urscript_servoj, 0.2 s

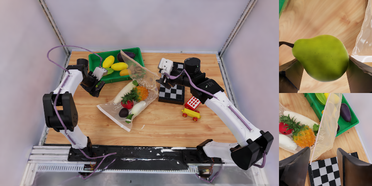R joints 31 72 72 -24 -26 -36, 305 -62 315, 49 79 -36, 85 -34 41, 46. L joints 3 98 74 -52 14 42, 339 301 101, 26 -23 -94, -66 -76 1, 69. Camera -173 29 959, 51 0 -86, 1 -100 1
servoj([0.5401, 1.2501, 1.2526, -0.4143, -0.4523, -0.6365]) # right
rq_move(121) # right
servoj([0.0531, 1.7037, 1.2987, -0.9059, 0.2448, 0.7335]) # left
rq_move(52) # left

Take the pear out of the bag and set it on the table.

rq_move(122) # right
servoj([0.0854, 1.7596, 1.2719, -0.7946, 0.2123, 0.6543]) # left
rq_move(132) # left
